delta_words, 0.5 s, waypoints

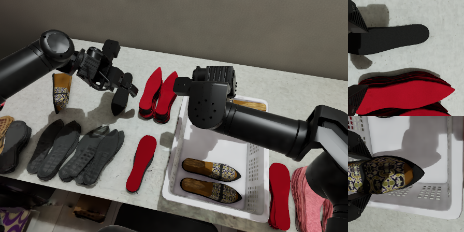R 189 600 328, 38 92 13, 20 -22 96, 61. L -210 673 439, 8 98 19, 95 -2 -32, 90. Camera 801, 0 90 44, 100 0 0

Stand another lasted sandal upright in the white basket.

R left 13 down 2 away 2 tipaway 0 close 41 L left 40 down 29 away 34 tipnear 1 ccw 10 tipleft 2 open 5
